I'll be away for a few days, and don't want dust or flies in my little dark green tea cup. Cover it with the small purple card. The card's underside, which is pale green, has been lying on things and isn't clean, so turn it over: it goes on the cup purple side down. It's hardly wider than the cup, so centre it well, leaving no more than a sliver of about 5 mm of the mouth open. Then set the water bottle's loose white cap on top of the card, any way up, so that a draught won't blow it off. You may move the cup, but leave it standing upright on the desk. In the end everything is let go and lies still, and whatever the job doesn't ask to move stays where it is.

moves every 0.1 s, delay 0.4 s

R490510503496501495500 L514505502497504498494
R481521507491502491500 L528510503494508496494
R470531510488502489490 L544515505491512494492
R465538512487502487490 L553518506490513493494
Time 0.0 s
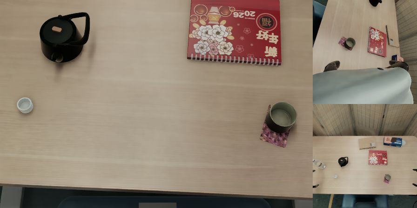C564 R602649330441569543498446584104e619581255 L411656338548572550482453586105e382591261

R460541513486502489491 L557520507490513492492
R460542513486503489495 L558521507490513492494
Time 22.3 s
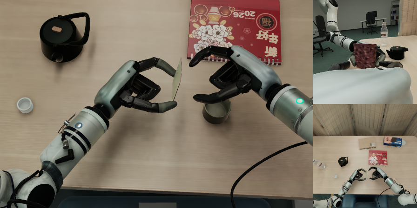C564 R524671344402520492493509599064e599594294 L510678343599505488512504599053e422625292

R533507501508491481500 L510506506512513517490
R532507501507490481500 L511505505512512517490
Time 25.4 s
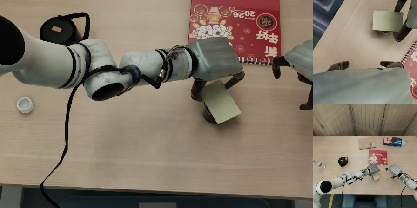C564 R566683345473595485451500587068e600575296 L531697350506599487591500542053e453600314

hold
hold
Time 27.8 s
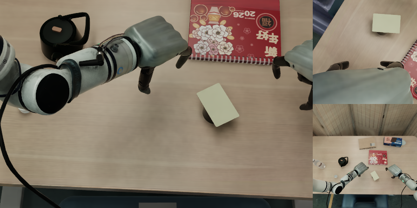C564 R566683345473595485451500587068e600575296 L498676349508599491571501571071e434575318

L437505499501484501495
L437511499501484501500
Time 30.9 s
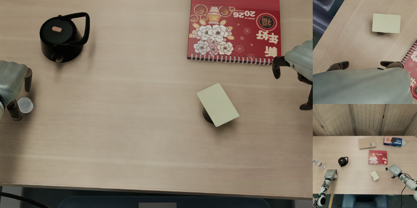C564 R566683345473595485451500587068e600575296 L433707350509600500510499600042e409604301

L499502498500500500490
L500499498499500500490
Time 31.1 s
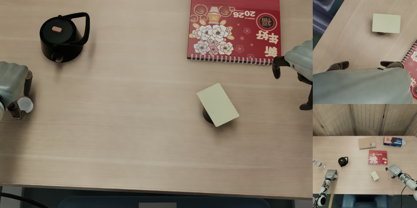C564 R566683345473595485451500587068e600575296 L433707350509600500510499600029e409604301

L500496498
L500488499
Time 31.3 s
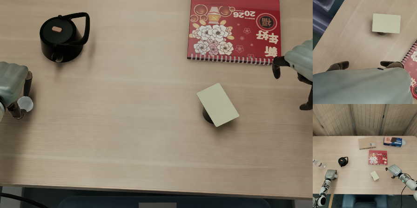C564 R566683345473595485451500587068e600575296 L433707350509600500510499599029e409604301

L499482501
L499487502
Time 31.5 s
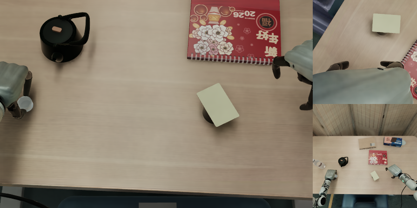C564 R566683345473595485451500587068e600575296 L433707350509600500510499600029e409604301

L499495502
hold
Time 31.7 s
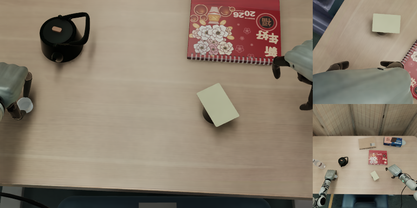C564 R566683345473595485451500587068e600575296 L433706349509600499510500599029e408602302

hold
L514489501501504500490
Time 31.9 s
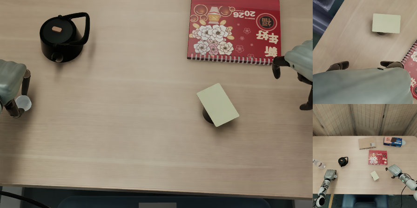C564 R566683345473595485451500587068e600575296 L433702349509600499510500600029e408600302

L527479500501509500490
L543475501500513500490
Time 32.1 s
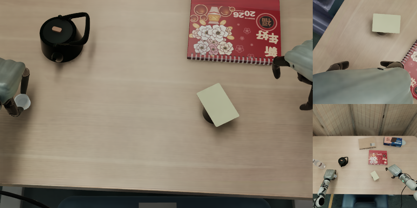C564 R566683345473595485451500587068e600575296 L433702349509600499510500600029e408599303

L551476501500514500490
L558480501501514499490
L558484500500513499490
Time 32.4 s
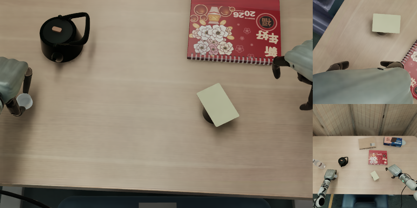C564 R566683345473595485451500587068e600575296 L438699349509600499516500599029e409597304

L559489498500513499490
L561491498500514499490
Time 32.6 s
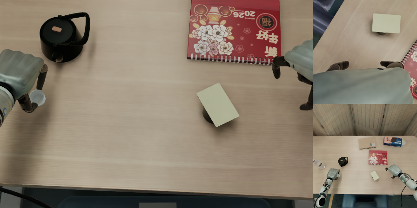C564 R566683345473595485451500587068e600575296 L448694349508600498526500597029e411594307

L561493497499514499490
L562494498500514500490
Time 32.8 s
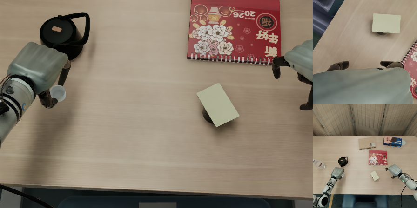C564 R566683345473595485451500587068e600575296 L459691349507600498534500594029e416592310

L561496498500514500490
L562497498500514499490
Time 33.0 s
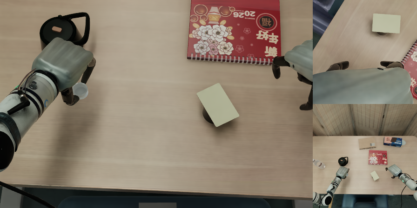C564 R566683345473595485451500587068e600575296 L470689348507600497543499590029e421591313

L560499498500514500490
L560501498500514500490
